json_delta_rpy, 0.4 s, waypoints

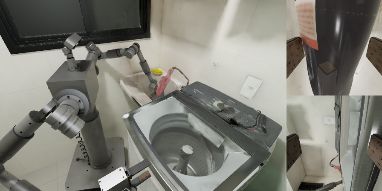R 298 -523 115, 92 38 8, 7 3 -100, 78. L 567 330 -243, 22 16 -96, 85 44 27, 75. Camera 248 -797 645, 11 82 -56, 99 -14 0

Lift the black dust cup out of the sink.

{"left": {"position": {"x": -0.2, "y": 0.2, "z": 0.1}, "rotation": {"roll": -0.2, "pitch": -0.1, "yaw": 0.1}, "grip": 0.92}}
